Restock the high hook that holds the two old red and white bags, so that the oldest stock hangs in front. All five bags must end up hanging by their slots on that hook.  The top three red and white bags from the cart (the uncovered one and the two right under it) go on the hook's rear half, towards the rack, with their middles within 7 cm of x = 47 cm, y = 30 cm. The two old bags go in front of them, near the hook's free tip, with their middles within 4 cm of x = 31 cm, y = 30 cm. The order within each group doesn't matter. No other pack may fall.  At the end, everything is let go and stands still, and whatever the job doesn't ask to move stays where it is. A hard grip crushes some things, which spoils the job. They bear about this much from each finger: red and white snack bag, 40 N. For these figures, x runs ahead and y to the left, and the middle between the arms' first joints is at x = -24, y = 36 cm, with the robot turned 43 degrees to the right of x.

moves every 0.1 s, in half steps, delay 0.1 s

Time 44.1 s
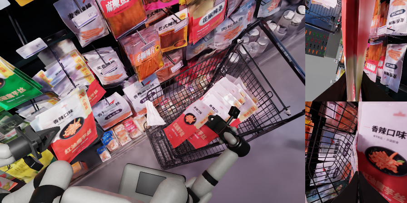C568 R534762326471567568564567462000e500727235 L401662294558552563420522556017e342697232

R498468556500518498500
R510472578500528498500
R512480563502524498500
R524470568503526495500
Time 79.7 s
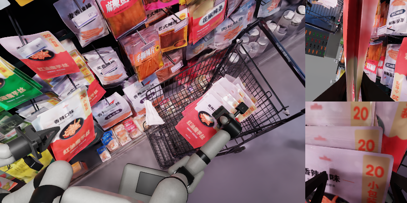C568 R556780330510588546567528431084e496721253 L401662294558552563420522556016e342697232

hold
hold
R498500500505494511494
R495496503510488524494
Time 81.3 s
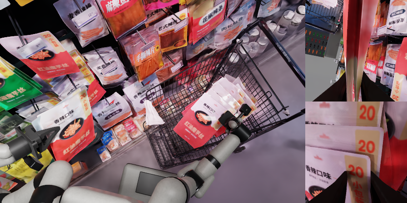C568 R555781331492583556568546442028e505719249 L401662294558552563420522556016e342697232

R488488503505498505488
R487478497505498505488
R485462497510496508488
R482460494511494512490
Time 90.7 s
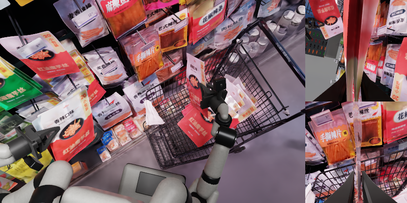C568 R521712346460529587591522534010e509725230 L401662294558552563420522556016e342697232

R471440472527468502500
R466440475527468502500
R461442480526466504500
R457444483524466507500e521486503
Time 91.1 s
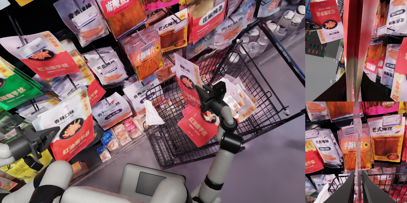C568 R515703341441513580581518556010e510725226 L401662294558552563420522556016e342697232

R445442492521464510500e524484515
R434442499516462509500
R427440504515462511500
R432440507515466511500
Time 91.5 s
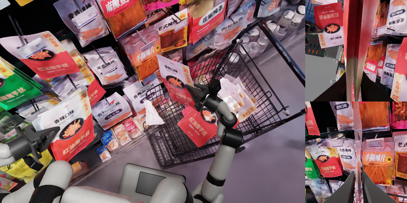C568 R503694339422497563561517577010e512723229 L401662294558552563420522556016e342697232

R454456504512476508500
R453456502510476508500
R444452505510472510500
R443452503510474508500
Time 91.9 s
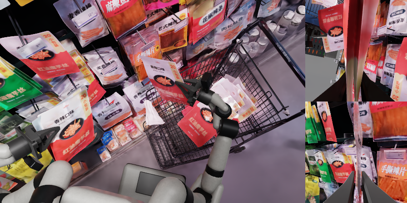C568 R495690341414490551549518586010e513721234 L401662294558552563420522556016e342697232

R447450502510476508500
R443452503508476508500
R434456501507474511500
R436454498506474509500
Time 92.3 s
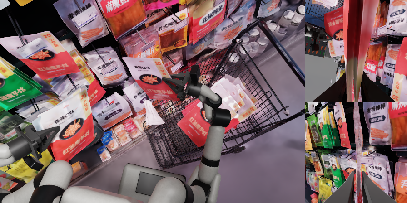C568 R481684342407482533530519593010e513718242 L401662294558552563420522556016e342697232

R434458501504476507500
R426458499500474508500
R454464496501482506500
R456466496501484504500
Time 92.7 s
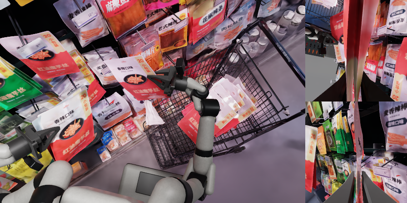C568 R468680343405477519514522596010e510716249 L401662294558552563420522556016e342697232

R444468496499482504500
R423466495497478505500
R452468497499486504500
R457468500499488504500
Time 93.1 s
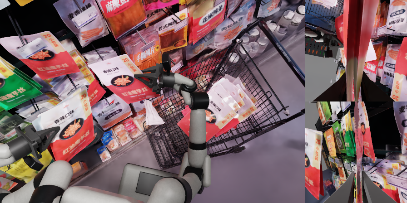C568 R457677343404475509502526597010e508715254 L401662294558552563420522556016e342697232

R445470500497484503500
R423468497495478505500
R452468497501486504500
R456470498500488502500
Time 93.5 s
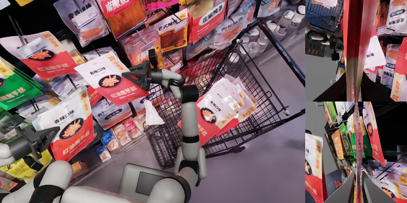C568 R445674343404473500491531595010e504712259 L401662294558552563420522556016e342697232

R452474499497486503500
R441472495497484503500
R454470496501488504500
R468474495502490502500
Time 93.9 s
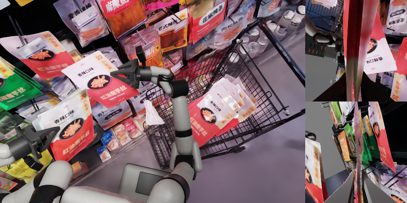C568 R436672343405471493483534592010e501710264 L401662294558552563420522556016e342697232

R474478494502492502500
R478482493504494499500
R482484494504494499500
R485484495504494501500
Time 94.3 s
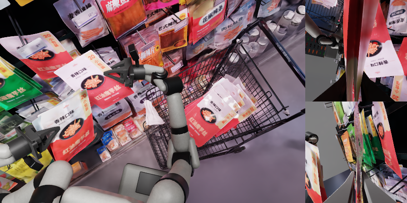C568 R431671343405471489479534592010e499709266 L401662294558552563420522556016e342697232

R485484495
R486484491502494502500
R488484492504494501500
R490484494
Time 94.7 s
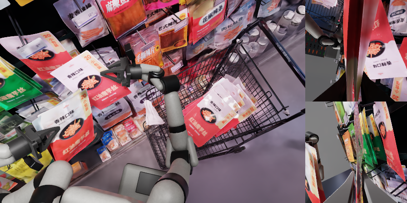C568 R428670342405471487477535591010e498708267 L401662294558552563420522556016e342697232

R494484493
R499484494
R501484496
R501484496
R501484496
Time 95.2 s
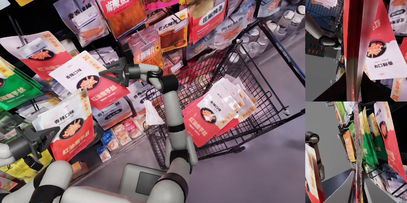C568 R427670342405471486476535591010e497708268 L401662294558552563420522556016e342697232

R501488496
R499492496
R500494498
R500496500
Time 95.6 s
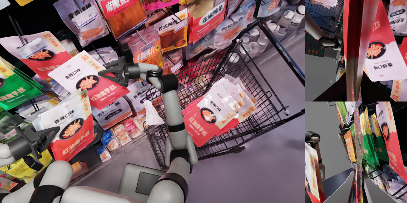C568 R427669342406471485475534591010e497707268 L401662294558552563420522556016e342697232

R500496500
R500498500
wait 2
R508490517497508515495
R514478536494514528495
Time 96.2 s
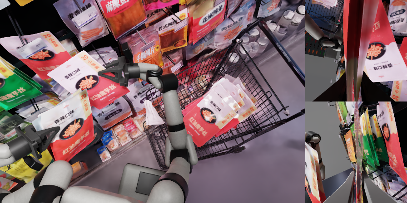C568 R427668342406469485475532591010e496707268 L401662294558552563420522556016e342697232

R520470551492520537495
R520476551490520535504
R512464534492514527500
R505450521495508515500
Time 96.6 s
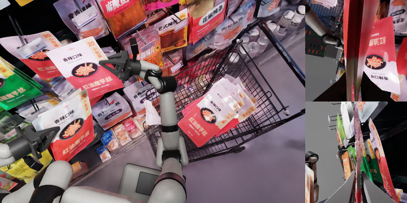C568 R430662350414449497478531592009e489710269 L401662294558552563420522556016e342697232

R502446508497494507500
R504452499498484502500
R503474493496474501500
R499492488494468501500
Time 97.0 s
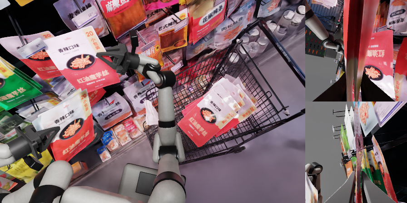C568 R430652351418444493471531591009e486707272 L401662294558552563420522556016e342697232

R469502480492480500500
R445500474491496498500
R445498474493498497500
R448502477493500497500
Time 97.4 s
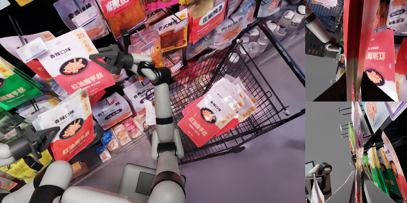C568 R424650346419443486461534586009e484705274 L401662294558552563420522556016e342697232

R449506485491506498500
R452502480494502499500
R460498485494502499500
R469500497495508497500
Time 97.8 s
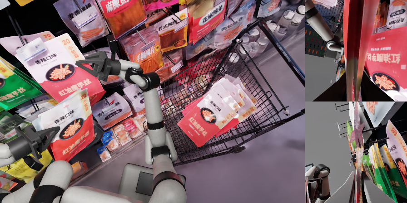C568 R414650343418443488462537585009e479709271 L401662294558552563420522556016e342697232

R463498490495506497500
R476500493
R485500499
R482504500497504497500
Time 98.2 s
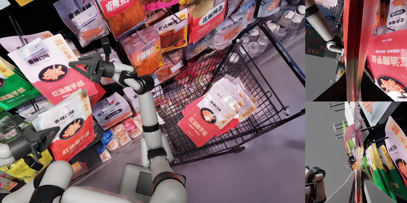C568 R409650341417444493466540585009e476711270 L401662294558552563420522556016e342697232

R479502497497504497500
R483500498
R485500499498504498500
R484502500497504497500
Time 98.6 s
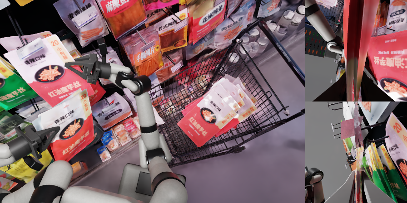C568 R406649341417445495468541585009e474711270 L401662294558552563420522556016e342697232

R483500498
R488502501498504498500
R492504502
R498502500
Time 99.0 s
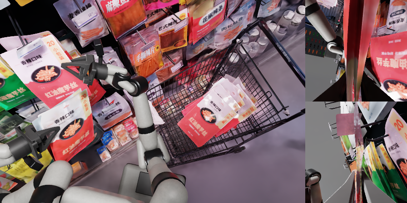C568 R403649340416446497469542585009e473711269 L401662294558552563420522556016e342697232

hold
hold
R498502502
hold
